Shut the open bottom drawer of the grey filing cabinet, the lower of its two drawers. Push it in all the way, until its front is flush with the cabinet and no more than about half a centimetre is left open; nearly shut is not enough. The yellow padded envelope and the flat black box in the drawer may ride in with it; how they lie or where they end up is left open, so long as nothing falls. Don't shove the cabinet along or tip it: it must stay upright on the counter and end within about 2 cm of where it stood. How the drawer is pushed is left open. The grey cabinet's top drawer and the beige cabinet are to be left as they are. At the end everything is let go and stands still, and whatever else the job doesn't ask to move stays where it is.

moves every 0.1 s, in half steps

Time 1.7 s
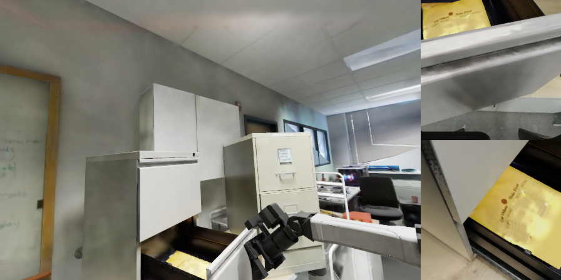C493 R537601404452569554575500566075

R493500504510494512460
R486502508519488523460
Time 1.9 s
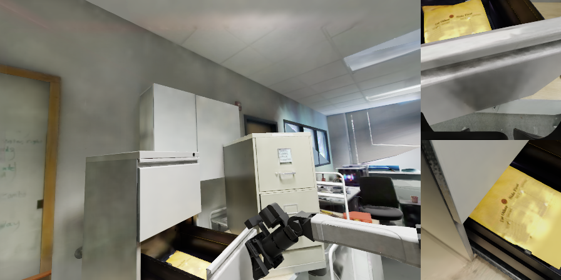C493 R537599404450566556575501566050

R478506509528480531460
R474514512529478533462
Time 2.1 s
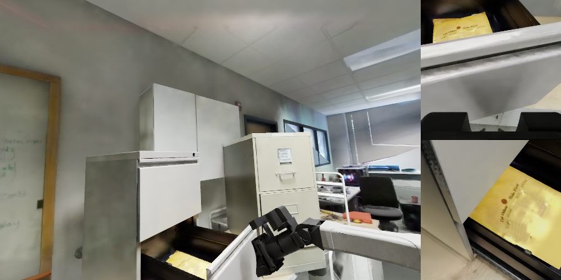C493 R536600404443558558572502569009

R464512521531476535483
R459506523534474536500
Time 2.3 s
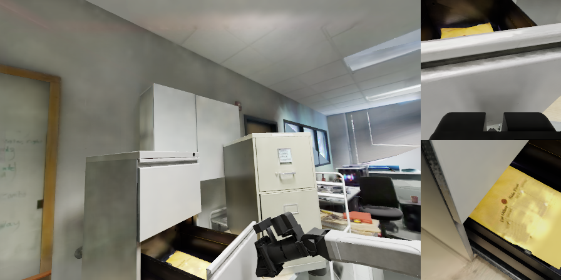C493 R534601406436549559569504572000

R455500524537472539500
R454494522539472541500
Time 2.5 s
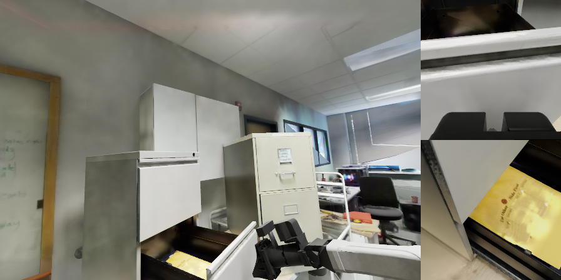C493 R531602408429538559565504576000

R452488522539472541500
R451484523541472540500
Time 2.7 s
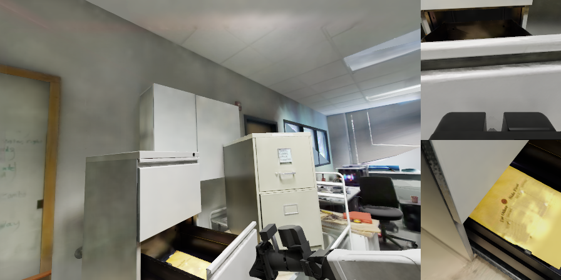C493 R528601410422525558560503580000

R449488526529478529500
R449500526518486518500
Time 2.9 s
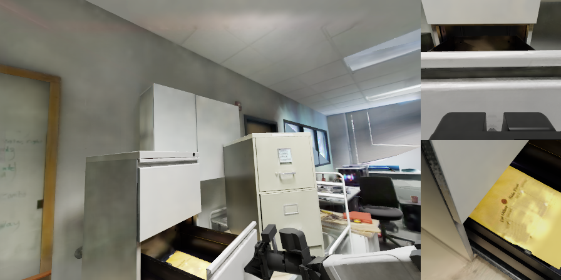C493 R525600412418515556556501583000

R441506528507492508500
R500500500500500500500
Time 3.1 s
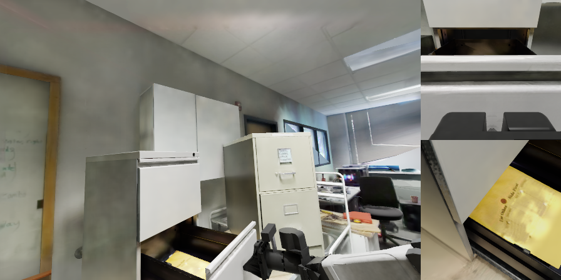C493 R524599413418513555556500583000

R500500500500500500500
R510502491
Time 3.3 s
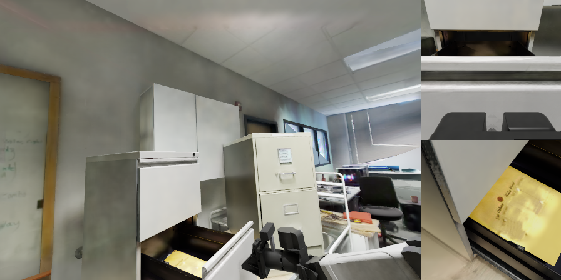C493 R523597413417511555555499583000

R504508493
R503522495494500495500
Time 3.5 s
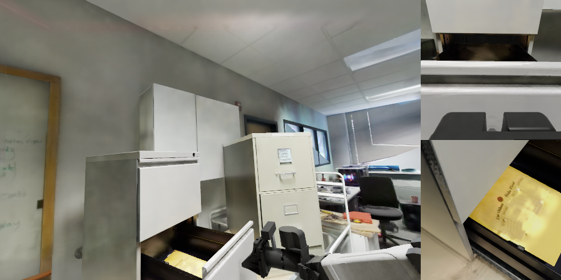C493 R524596413417510555555499583000

R503522497493500496500
R503522497493500496500
R500522500493500496500
R494522502493498496500
R488522503493498496500
R483522507491498497500
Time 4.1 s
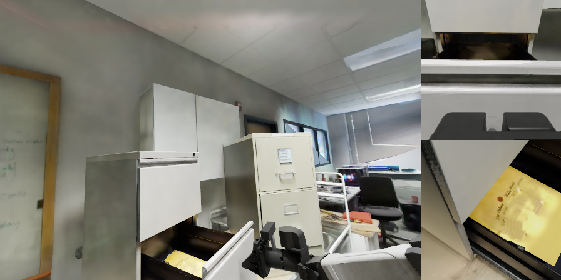C493 R523597413417511555555499583000

R479518513493498496500
R477512515493498498500
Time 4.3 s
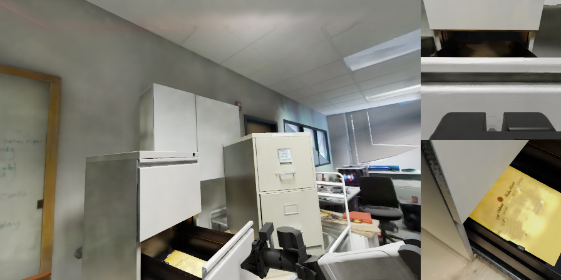C493 R522598414417512555555500584000

R472508517494498500500
R466508520
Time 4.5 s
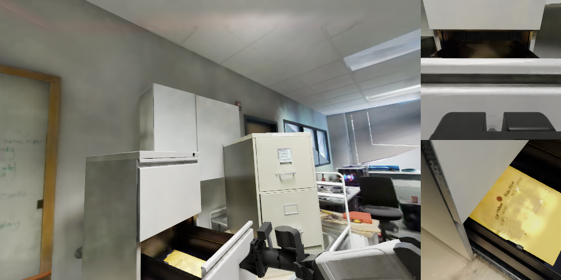C493 R521598415417513554554500584000

R454508528
R447508532
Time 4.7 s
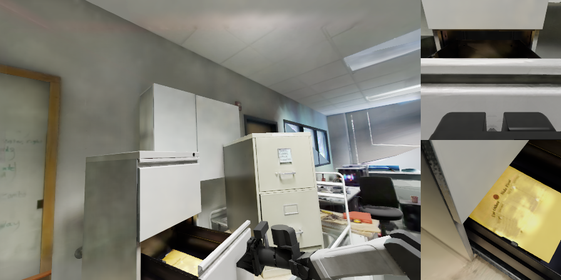C493 R518598416416514553554500584000

R436508538
R430510544
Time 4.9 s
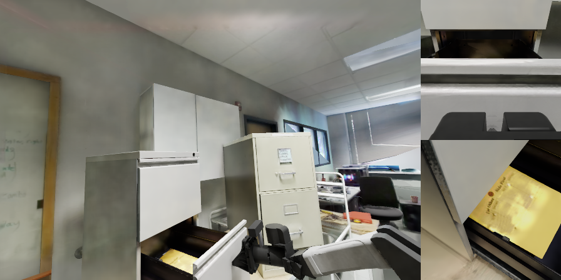C493 R514598419416514553553500585000

R421510549
R415510552
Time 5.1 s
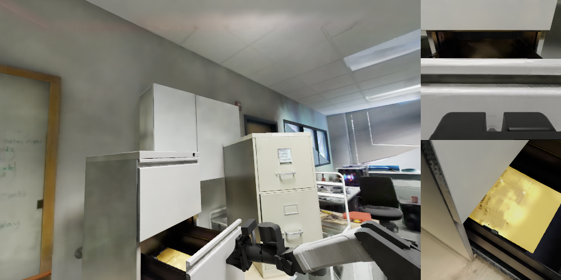C493 R508598423416514553553500585000

R413510553
R414510555
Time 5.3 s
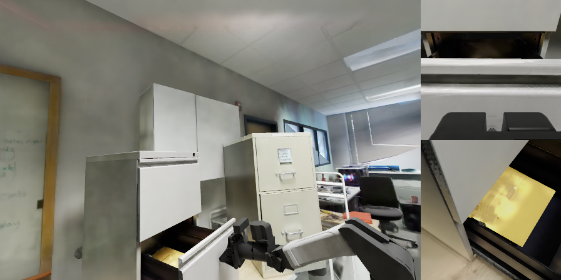C493 R502598427416514553553500585000

R428510544
R426510545
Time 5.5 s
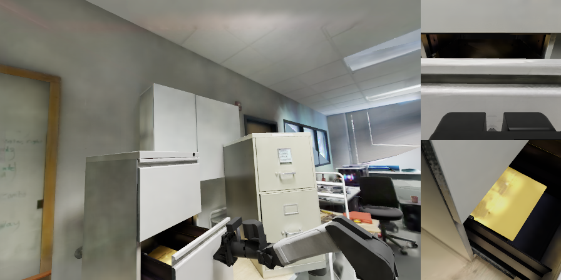C493 R497598430416514552553500585000

R424512546
R430512544
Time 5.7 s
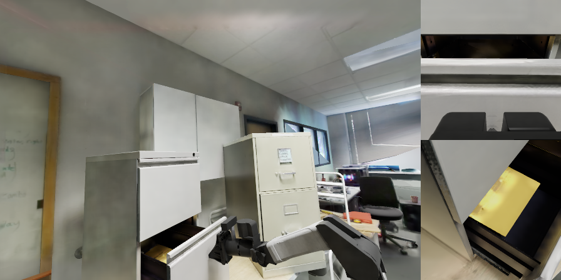C493 R492598434416514552553500585000

R426512545
R424512546
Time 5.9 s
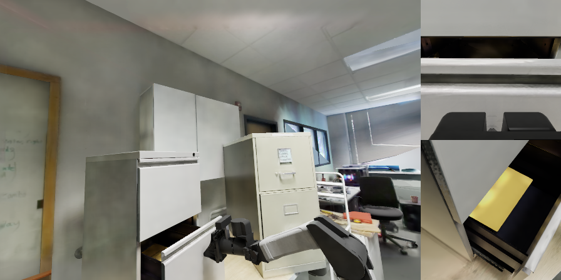C493 R487598437416514552553500585000

R431512541
R426512545
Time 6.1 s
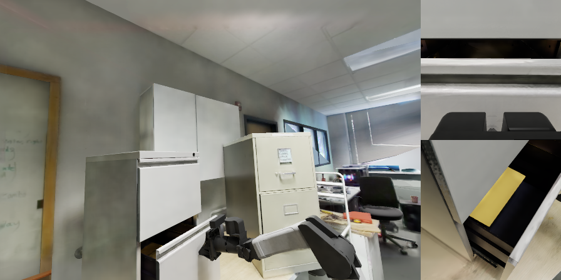C493 R482598440416514552553501585000

R422514548
R431514541
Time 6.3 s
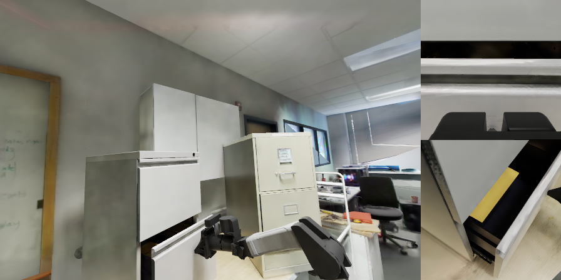C493 R476598444416515552553501585000

R430514544
R435514540
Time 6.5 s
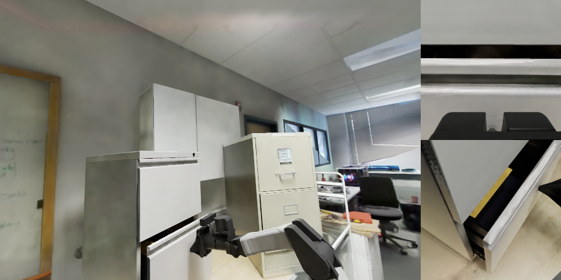C493 R472598447416515552553501585000

R445514533
R450516529
